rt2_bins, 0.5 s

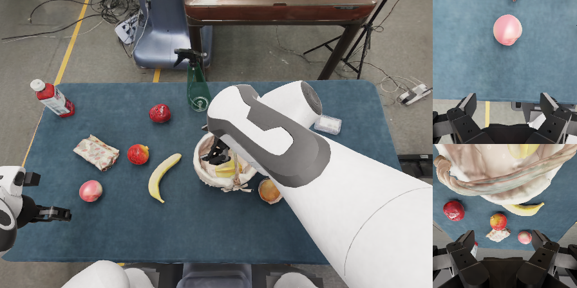R 406 21 235, 6 64 -77, -100 1 -7, 78. L 198 423 203, -1 0 -100, 6 -100 0, 85. Camera 138 -35 852, 39 4 -92, 2 -100 -3

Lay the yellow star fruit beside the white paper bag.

0 132 70 132 147 133 143 21 128 128 128 128 128 128 0
